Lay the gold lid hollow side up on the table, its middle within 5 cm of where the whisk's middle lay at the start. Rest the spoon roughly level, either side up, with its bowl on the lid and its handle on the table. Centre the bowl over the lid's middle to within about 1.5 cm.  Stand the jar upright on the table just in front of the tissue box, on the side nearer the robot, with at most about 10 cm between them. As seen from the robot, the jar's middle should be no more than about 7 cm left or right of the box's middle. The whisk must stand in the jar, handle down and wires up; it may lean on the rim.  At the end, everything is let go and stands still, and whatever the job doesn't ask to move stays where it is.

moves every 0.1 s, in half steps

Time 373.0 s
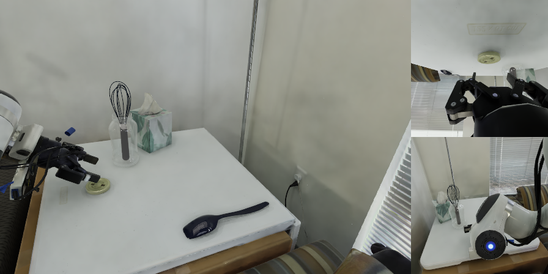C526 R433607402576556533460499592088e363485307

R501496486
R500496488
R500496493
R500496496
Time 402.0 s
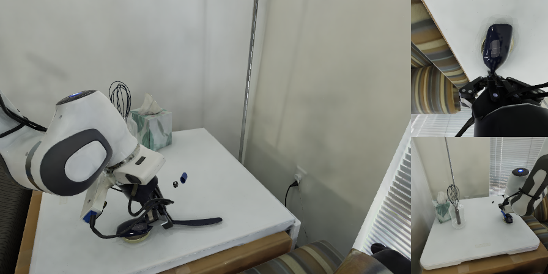C526 R485615364542590510478499598010e400478306

hold
hold
hold
R500500500499498498540
R500500500499498498540
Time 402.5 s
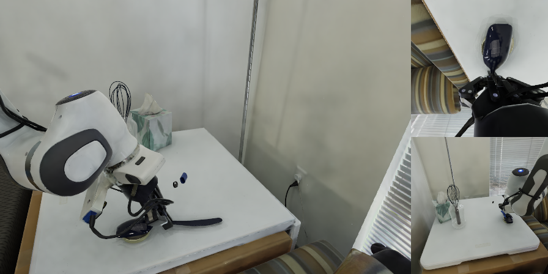C526 R485615364542590510478499598016e400478306

R500500500499498498540
R500500500499498498540
R502456499499498498540
R502414499499500498540
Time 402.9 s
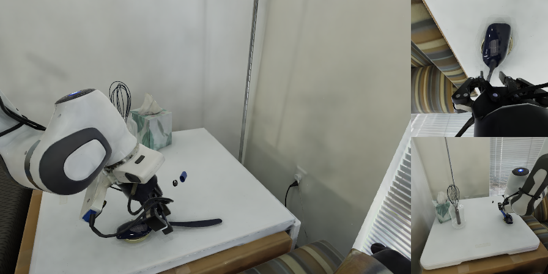C526 R485613364542590510477499597056e399476306

R502376499500500500537
R497354495498500501527
R492348491498500501518
R492348486498500501508
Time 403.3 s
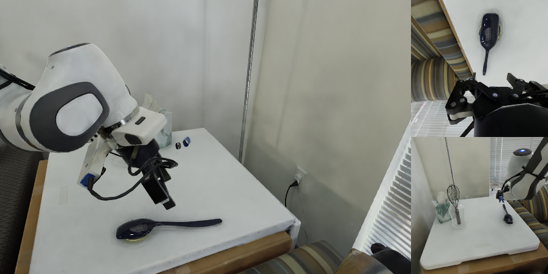C526 R487593366543589511477499597088e395465300

R489396486
R489444486
R495482487
R501500490
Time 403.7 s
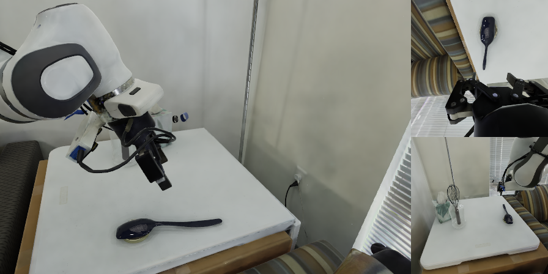C526 R485583364542590511478499597088e392456295

R504502495
R504498500
R507496503
R507498503
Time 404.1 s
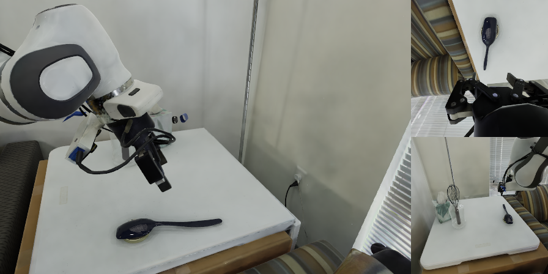C526 R485583364542590510477500597088e392456295

R505500501
R504502502
R504502502
R502502503
R502502503
R502502503
R504502502
R504502502
R504502502
R502502503
R502500503
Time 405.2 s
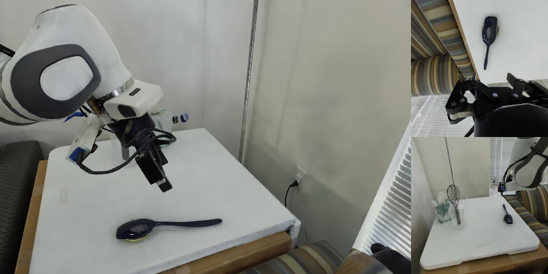C526 R485583364543590510477500597088e392457295

R502500503
hold
hold
hold
